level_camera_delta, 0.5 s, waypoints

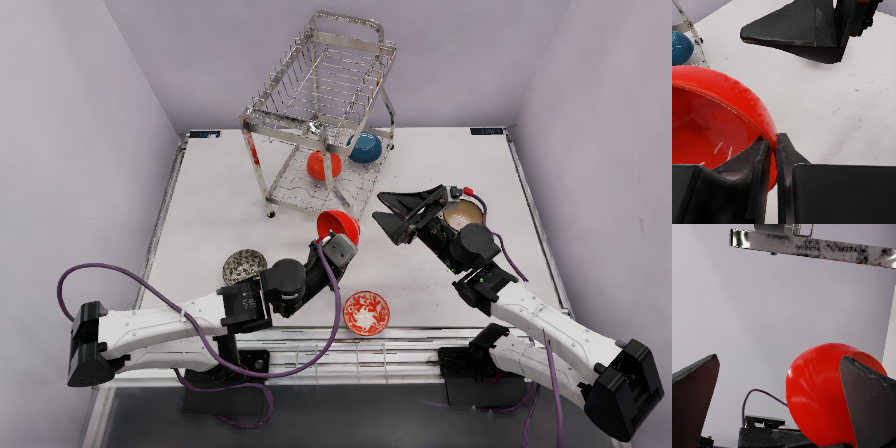R 77 623 419, -65 -14 75, -4 99 15, 85. L 12 680 346, 71 13 69, 68 14 -72, 6. Camera 949, -2 86 52, 100 3 0

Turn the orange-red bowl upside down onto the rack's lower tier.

R490528495479495503501 L502454503497487454494
